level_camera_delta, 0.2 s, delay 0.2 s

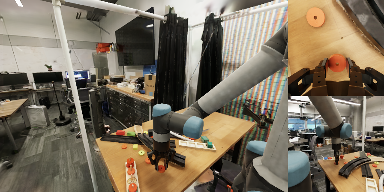R 70 465 453, 1 100 0, 98 -1 19, 34. Camera 512, -1 25 97, 100 3 0

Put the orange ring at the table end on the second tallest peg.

R426461501500500501487
